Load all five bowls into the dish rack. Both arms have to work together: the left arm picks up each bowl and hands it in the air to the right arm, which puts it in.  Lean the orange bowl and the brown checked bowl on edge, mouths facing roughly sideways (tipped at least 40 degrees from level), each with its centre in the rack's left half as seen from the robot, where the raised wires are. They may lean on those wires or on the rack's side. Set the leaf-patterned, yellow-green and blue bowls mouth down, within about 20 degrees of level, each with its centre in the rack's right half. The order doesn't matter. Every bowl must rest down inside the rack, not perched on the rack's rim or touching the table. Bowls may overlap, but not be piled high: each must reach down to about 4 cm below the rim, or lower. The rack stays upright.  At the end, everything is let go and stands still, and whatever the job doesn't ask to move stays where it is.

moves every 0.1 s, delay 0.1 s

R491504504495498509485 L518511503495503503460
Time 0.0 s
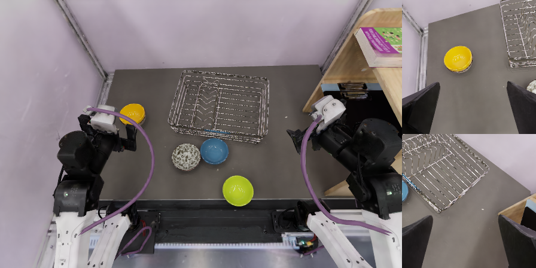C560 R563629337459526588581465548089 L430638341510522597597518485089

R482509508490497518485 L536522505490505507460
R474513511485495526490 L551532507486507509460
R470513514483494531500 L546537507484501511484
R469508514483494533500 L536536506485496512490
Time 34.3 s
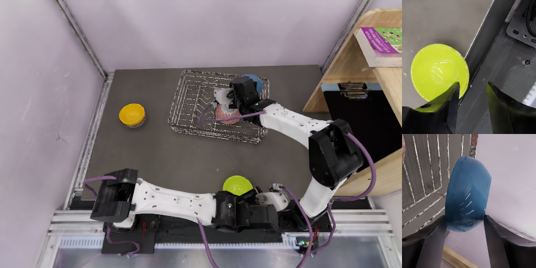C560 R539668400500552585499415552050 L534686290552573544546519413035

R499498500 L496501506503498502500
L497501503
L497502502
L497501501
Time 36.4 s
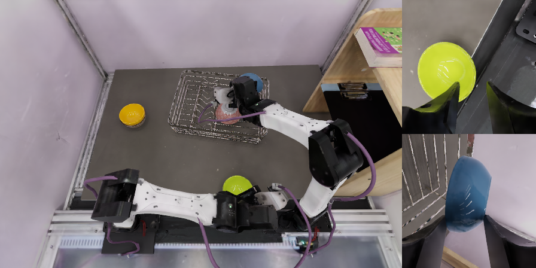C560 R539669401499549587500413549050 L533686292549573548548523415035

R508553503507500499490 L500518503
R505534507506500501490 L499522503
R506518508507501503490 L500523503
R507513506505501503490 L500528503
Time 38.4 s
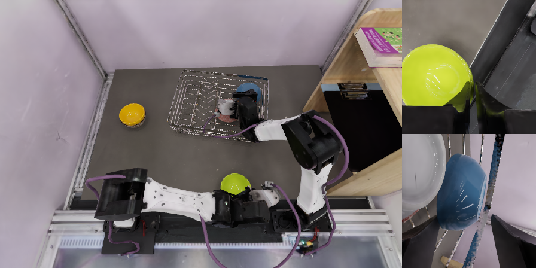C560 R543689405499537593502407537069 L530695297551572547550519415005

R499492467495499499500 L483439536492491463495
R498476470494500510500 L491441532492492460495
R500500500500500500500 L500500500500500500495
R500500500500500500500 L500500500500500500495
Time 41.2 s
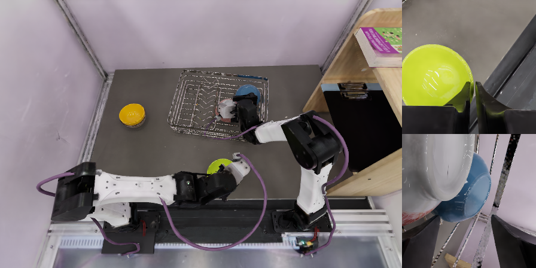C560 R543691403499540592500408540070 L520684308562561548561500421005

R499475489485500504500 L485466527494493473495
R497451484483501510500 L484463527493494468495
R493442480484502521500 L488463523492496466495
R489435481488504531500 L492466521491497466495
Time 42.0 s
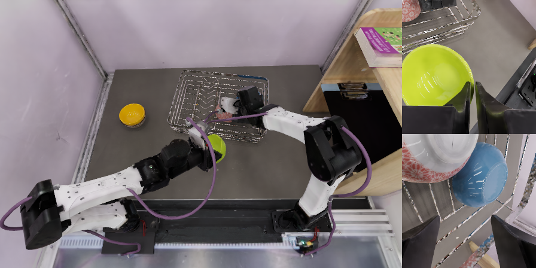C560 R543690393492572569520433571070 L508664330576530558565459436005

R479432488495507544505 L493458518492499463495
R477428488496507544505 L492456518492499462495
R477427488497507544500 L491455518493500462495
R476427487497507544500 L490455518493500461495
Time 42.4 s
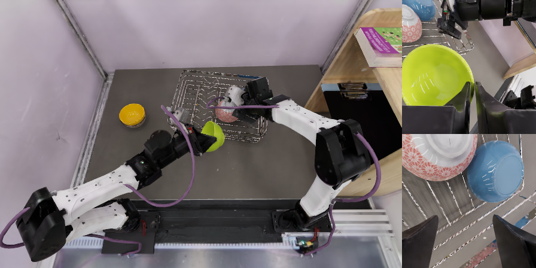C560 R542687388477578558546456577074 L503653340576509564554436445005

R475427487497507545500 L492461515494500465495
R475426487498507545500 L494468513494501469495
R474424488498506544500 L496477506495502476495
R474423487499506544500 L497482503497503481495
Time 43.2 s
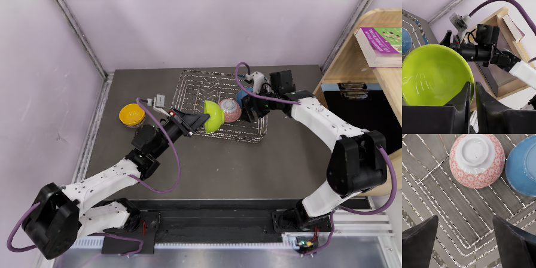C560 R535677377441567546573519566074 L498637350570482570526416452005

R476429484500505543500 L503507494498504498495
R477427485502505543500 L503507494498504498495
R478425485503505542500 L503507495499503498495
R479424485503504542500 L502505496
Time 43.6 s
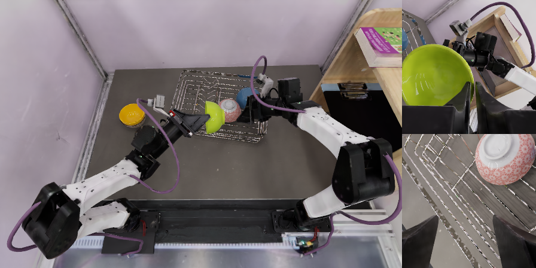C560 R531675370428553544569552550074 L498637349570482569524415453005

R480423485504504542500 L502502498
R481423485504504542500 L501498498
R483424483504504541500 L500498499
R484422482505504541500
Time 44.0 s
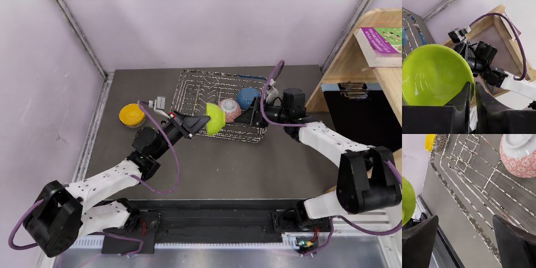C560 R527672365419535546553579532074 L498638348571481568522415453005

R484421481506505541500
R484420479506505541500
R486421480509504537500
R488422482511504534500
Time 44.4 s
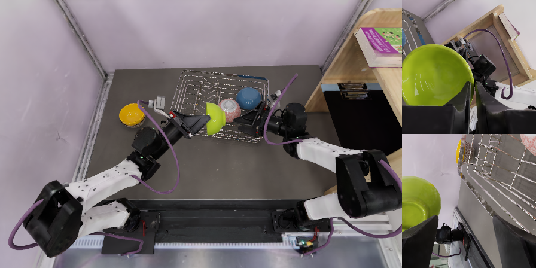C560 R523669360416518552528595514074 L498638348571481568522415453005

R493425487514503527500
R496432489515502522500
R498439492516501516500
R499446492516500512500
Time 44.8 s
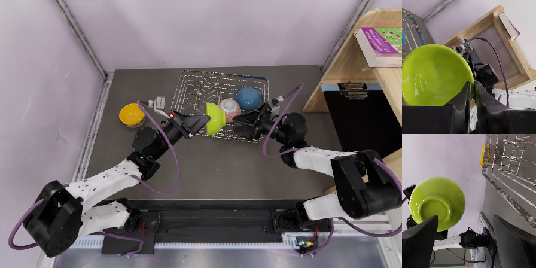C560 R521663358417503556509599508074 L498638348571481568522415453005

R499452492516499508500
R499456491516499507500
R499458491516499506500
R499459491516499505500
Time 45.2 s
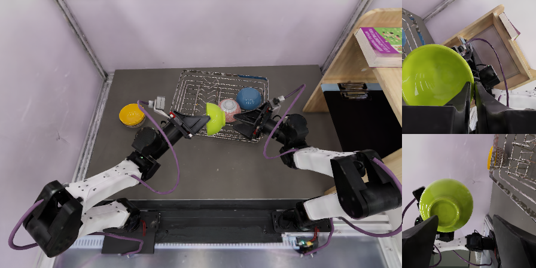C560 R521660358418499557505599509074 L498638348571481568522415453005

R499461491515499505500
R500466492513499504500
R501474495510499503500
R500486498505500501500
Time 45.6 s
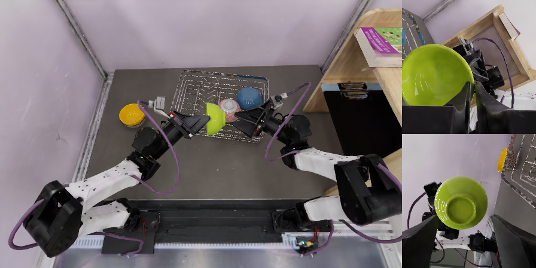C560 R520652356418490556501598519074 L498638348571481568522415453005

R500495500
hold
hold
hold
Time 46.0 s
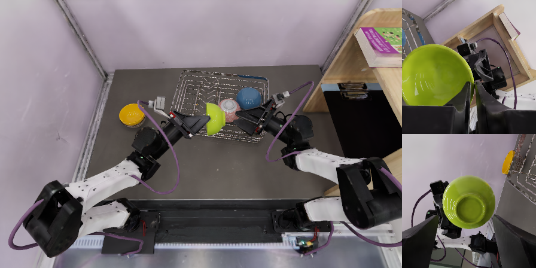C560 R521650355418488555500597522074 L498638348571481568522415453005

R499501502
R499501502
hold
hold
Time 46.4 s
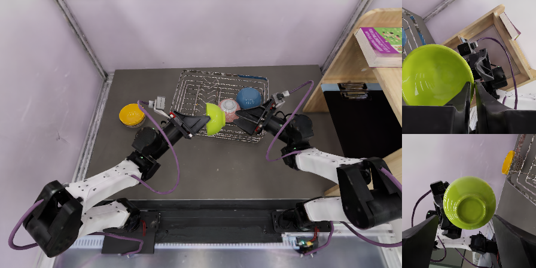C560 R521650356418488555500598522074 L498638348571481568522415453005

hold
hold
hold
hold
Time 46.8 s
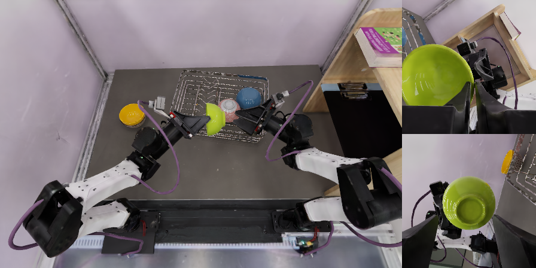C560 R520650356418489555501598521074 L498638348571481568522415453005

R495505500502498503500
R490509500502497506500
R489511501502497507500
R489508500502498506500
R492498498503500505500
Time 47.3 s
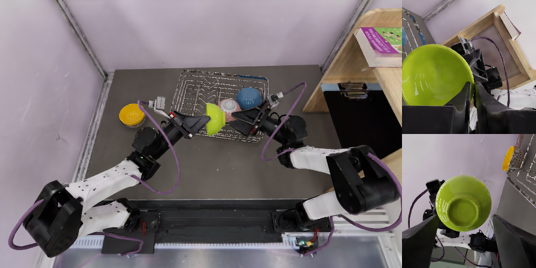C560 R517654356416487553498598521074 L498638348571481568522415453005

R492494497503501504500
R492497499502501503500
R493499501
R494500503
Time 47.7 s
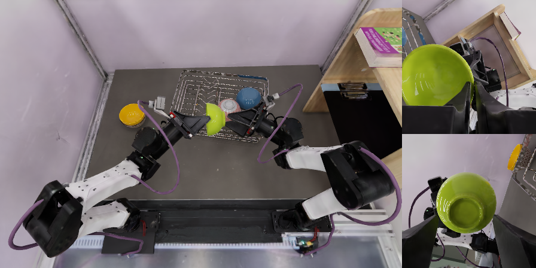C560 R514652355416483551495597523074 L498638348571481568522415453005

R494501503
R496501504
R499502504
R501502504
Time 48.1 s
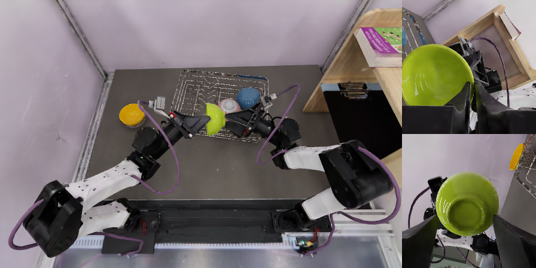C560 R512652355416483551494597523074 L498638348571481568522415453005

R501502504
R501502503
R501502503
R501502503
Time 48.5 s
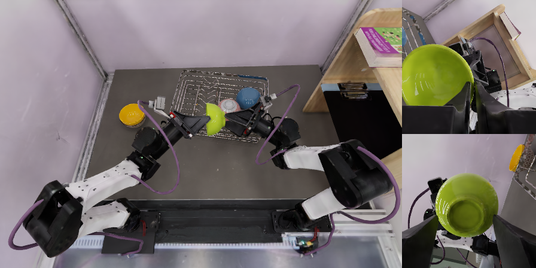C560 R512652355416482552494597523074 L498638348571481568522415453005

hold
hold
hold
hold
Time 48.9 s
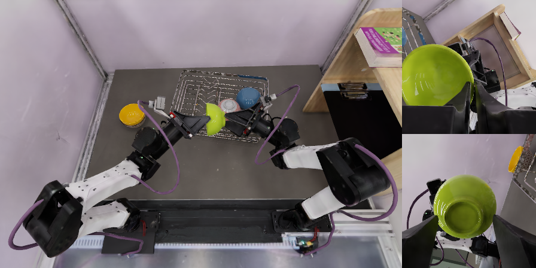C560 R512653356417482552494597524074 L498638348571481568522415453005

hold
hold
hold
R500500499499500500460
R500500499499500500460
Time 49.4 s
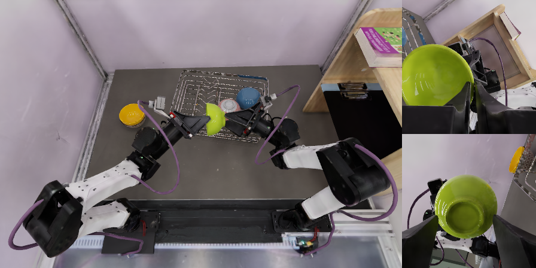C560 R512652356417482552494597524068 L498638348571481568522415453005

R500501499499500500460
R500500500499500500460
R500500500499500500460
R500500500499500500460
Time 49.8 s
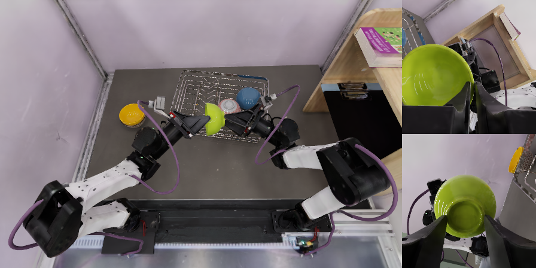C560 R512653356417482552494597524051 L498638348571481568522415453005

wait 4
L501500500500500500530
L501500500500500500530
L500500500500500500526
R501497499
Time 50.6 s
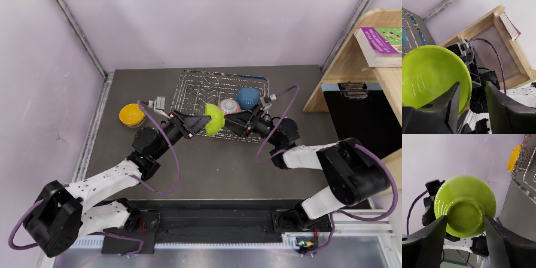C560 R512654356417484553494598521051 L498638348571481568522415453033

R501495499503500500490
R501495499503500500490
R500495498503500500490
R507497499 L486497499
R514500501502500499490 L472495497
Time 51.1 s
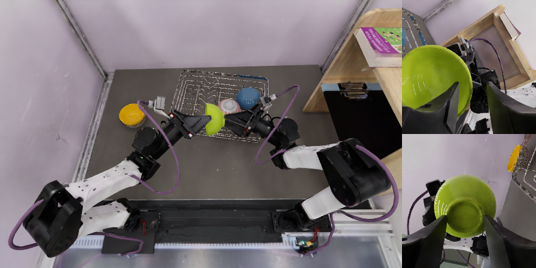C560 R512653356417483553494597521051 L498638348571481568522415453034

R518499507501501488490 L457501503498501506500
R519498511500502477490 L450511510495501511500
R516497513499501468490 L449527520491503520500
R512501514497500463490 L452538524488506525500
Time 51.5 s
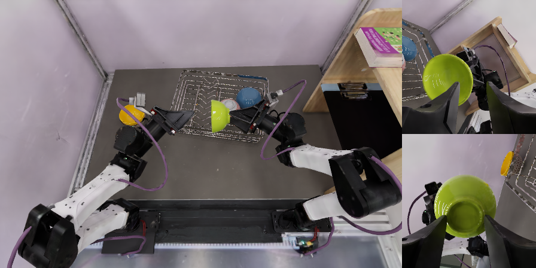C560 R517649359417489555504597525051 L483634351567480571527417451034

R512521515491501459490 L453538526488508528500
R514540515485502456490 L454537525489509528500
R517546514484503455490 L453540524488509529495
R520542513486504456490 L451541523488509529495
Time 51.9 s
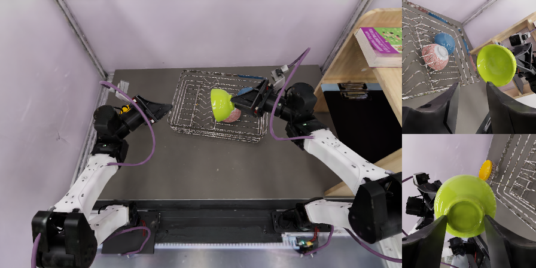C560 R520641365420513558535590528051 L464642363568503574548423459034

R521543513487504456490 L449540523489508528500
R521546511486504456490 L447540522489507528500
R520546509487503456490 L447542521489507527500
R520542508488502456490 L446541520489507527500
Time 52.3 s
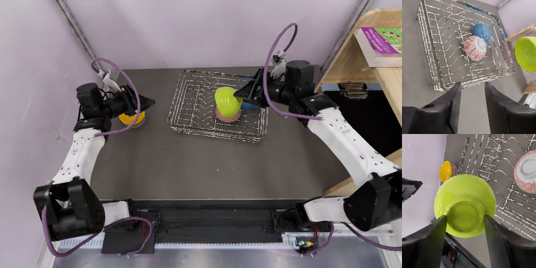C560 R525643372436544563567572519051 L446650374564527572568436464030

R521540508489502456490 L445540520489506527500
R523538509490502456490 L443539520489505527500
R524538508490503457490 L441538520489504527500
R526538508490503456490 L439538521489503528500
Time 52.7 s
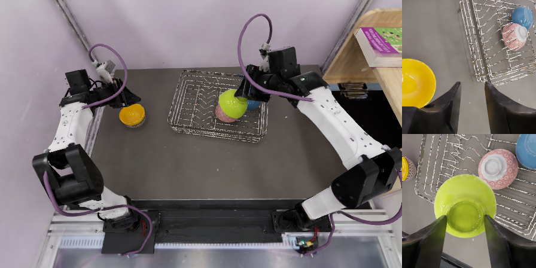C560 R528648377458567562589543514051 L429659385556547568581453465030

R526540506491503461490 L437539521489502528500
R525541503492502465490 L437539521488501528500
R522539498493502475490 L451542513489501522500
R517534496495501483490 L465544506491501517500
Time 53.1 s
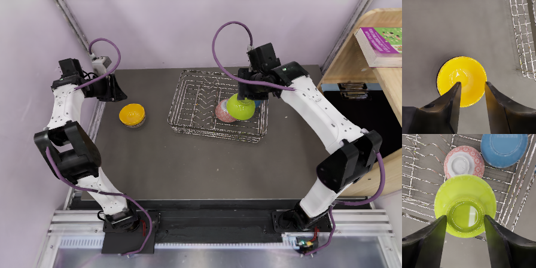C560 R533656379484579559599513509051 L411668395542564565591475466030

R511525497496500490490 L482540495492501509500
R507523496496499492490 L491533493494500505500
R503515498497498495490 L495525494495500502500
R502513498497498496490 L497519496496500501500
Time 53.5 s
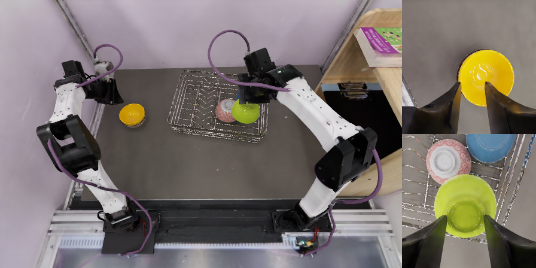C560 R536660379492581558600504507051 L405676396535571561593483467030

R502513498497498496490 L497511498
R501513498497498496490 L498511498
R501512498497499497490 L499511497497500499500
R501510499497499497490 L499511497497500499500
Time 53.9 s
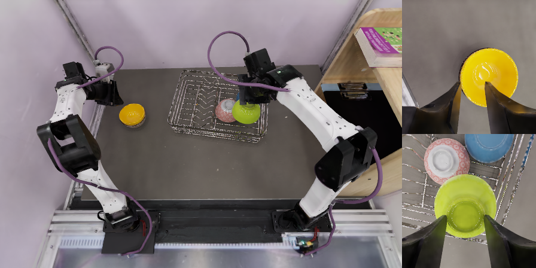C560 R536661379493581558600503508051 L405677396534572561593485466030

R500509499 L499511496496500499500
R500507500 L499510497497500499500
R500504499 L499507497
L500503497
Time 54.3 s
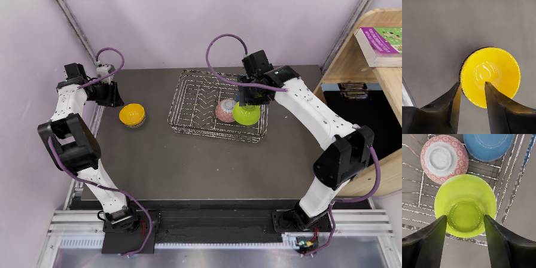C560 R536663379494583556600501509051 L405680396534573560593484466030

L500500497
L500499498
L500499498
L500498499
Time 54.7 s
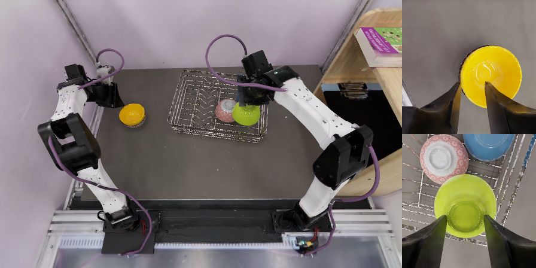C560 R536664379494583556600501509051 L404681395534573559593483467030

L501498499
L501498499
L501498499
L501498500
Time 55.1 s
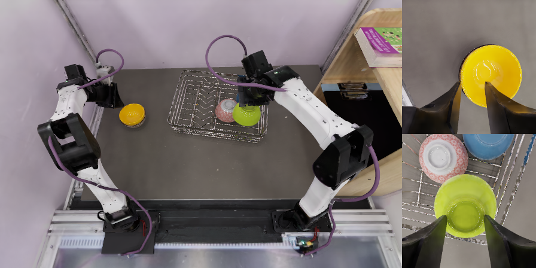C560 R537664378494583555600501509051 L404681395534573559593483467030

L501498500
L501498500
R499498501 L501497500
R499498501 L501498500
R499498501 L501498500
R499498501 L500498500
L500498500
R501513500502500500490 L494508502
R503528499502500499490 L487518503
R504531499 L486520503
R504530498 L488517505
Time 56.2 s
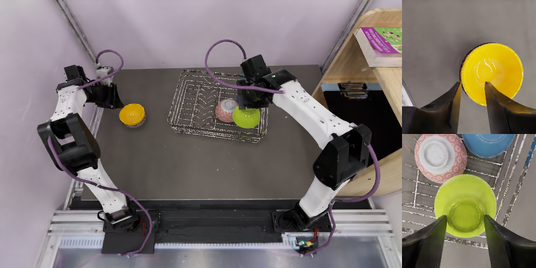C560 R537670377496585553600499509051 L403682394534574559593483467030

R502521502506499502490 L494514506
R502518502507499502490 L499510506
R503514501506499502490 L500508506
R502507504507500503490 L500508506
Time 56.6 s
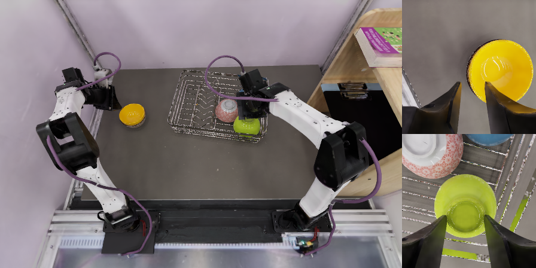C560 R538682375497586551600497509051 L401684394533574559593484468030

R502504504507500503490 L500508505
R503506501506500502490 L501509505
R504507500505500502490 L502508503
R504502501505500502490 L502504502
